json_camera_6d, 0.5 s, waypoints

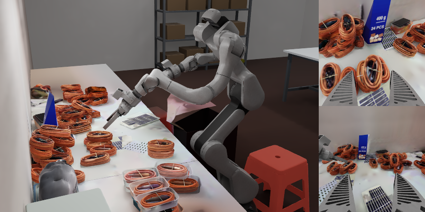R -81 -133 2197, -87 46 -16, -33 -32 89, 119. L -295 98 1917, -69 67 26, 3 -33 94, 99. Camera 893, 0 -94 -34
{"right": {"position": [-0.081, -0.133, 2.197], "rotation": [-0.359, -0.830, -0.426, -0.327, -0.315, 0.891], "gripper": 0.119}, "left": {"position": [-0.295, 0.098, 1.917], "rotation": [-0.719, -0.661, -0.213, 0.028, -0.334, 0.942], "gripper": 0.099}}

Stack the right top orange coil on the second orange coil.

{"right": {"position": [-0.081, -0.133, 2.197], "rotation": [-0.359, -0.830, -0.426, -0.327, -0.315, 0.891], "gripper": 0.119}, "left": {"position": [-0.348, 0.166, 1.944], "rotation": [-0.722, -0.661, -0.204, 0.047, -0.341, 0.939], "gripper": 0.099}}
